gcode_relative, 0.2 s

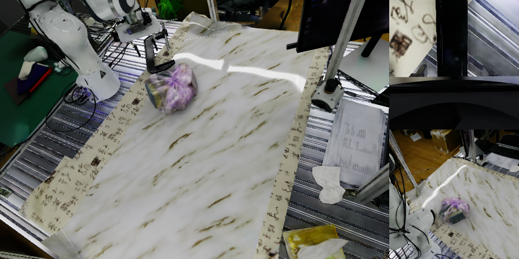R 272 -75 24, -20 -16 -97, -61 79 0, 81. Camera -424 -864 772, 40 39 -83, 44 -88 -20

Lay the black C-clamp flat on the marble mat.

G91 G1 X-0.1 Y0.5 Z0.0 A-0.2 B0.0 C-0.1 S81.4
